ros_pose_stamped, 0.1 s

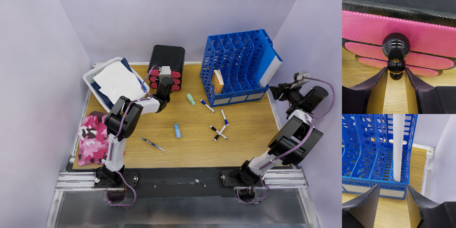R 400 -485 216, 95 27 -13, 28 -96 4, 42. L 515 73 105, 95 1 -30, 2 -100 3, 28. Camera -170 42 962, 49 0 -87, -1 -100 0
right_pose: {position: {x: 0.4005, y: -0.4854, z: 0.2164}, orientation: {x: -0.742, y: -0.118, z: -0.656, w: 0.079}}
right_gripper: {position: 0.0423}
left_pose: {position: {x: 0.5150, y: 0.0725, z: 0.1049}, orientation: {x: 0.805, y: 0.017, z: 0.593, w: 0.004}}
left_gripper: {position: 0.0276}

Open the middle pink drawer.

right_pose: {position: {x: 0.4004, y: -0.4854, z: 0.2163}, orientation: {x: -0.742, y: -0.117, z: -0.655, w: 0.080}}
right_gripper: {position: 0.0425}
left_pose: {position: {x: 0.5124, y: 0.0649, z: 0.0979}, orientation: {x: 0.810, y: 0.034, z: 0.586, w: -0.010}}
left_gripper: {position: 0.0169}
